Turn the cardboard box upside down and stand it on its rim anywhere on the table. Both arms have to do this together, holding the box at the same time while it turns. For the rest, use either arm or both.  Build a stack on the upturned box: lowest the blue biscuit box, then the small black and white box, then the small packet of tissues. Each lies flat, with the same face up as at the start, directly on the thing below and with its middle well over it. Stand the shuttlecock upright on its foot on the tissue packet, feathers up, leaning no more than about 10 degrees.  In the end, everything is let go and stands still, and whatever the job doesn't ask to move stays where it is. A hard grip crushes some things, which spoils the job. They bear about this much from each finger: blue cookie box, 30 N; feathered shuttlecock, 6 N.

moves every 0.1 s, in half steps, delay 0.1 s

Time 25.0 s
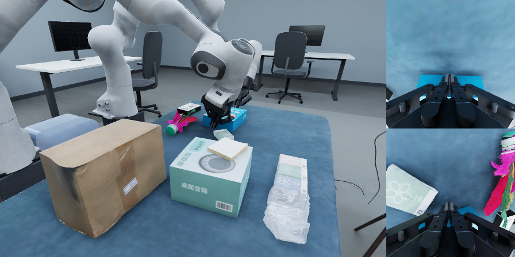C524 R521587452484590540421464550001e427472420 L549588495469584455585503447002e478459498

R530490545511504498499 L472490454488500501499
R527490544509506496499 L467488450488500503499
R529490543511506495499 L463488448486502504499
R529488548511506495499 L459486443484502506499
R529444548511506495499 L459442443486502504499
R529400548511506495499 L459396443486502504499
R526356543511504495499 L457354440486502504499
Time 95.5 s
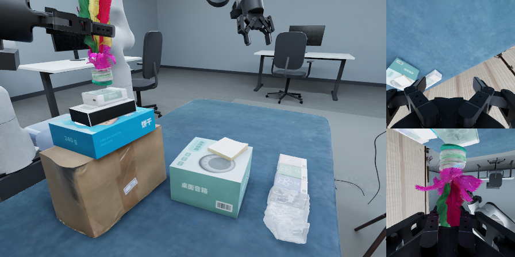C524 R460502365584515553447500585023e310447381 L561514464518590460592500540085e434431502

R499524506
R497520502e507496493
R497518502e507496493
R495518503
R493514504503498498540
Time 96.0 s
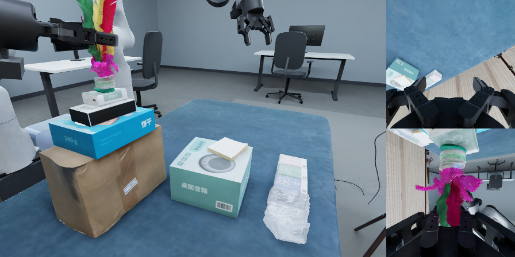C524 R460505365584516552447501585023e312445381 L561514464518590460592500540085e434431502

R493508504503498498540
R494506506503498498540
R493502507505498497540
R493502507505498497540
R494500506505498497531
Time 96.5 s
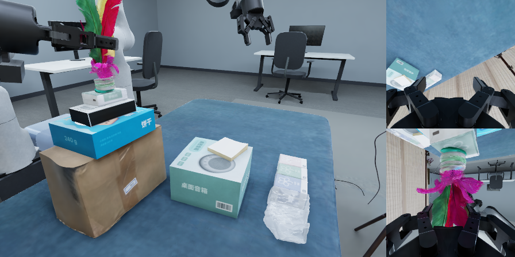C524 R460506365584517552447500585054e313445381 L561514464518590460592500540085e434431502

R496498508503498498521
R499496506502498499512
R499496506
R499496503
hold
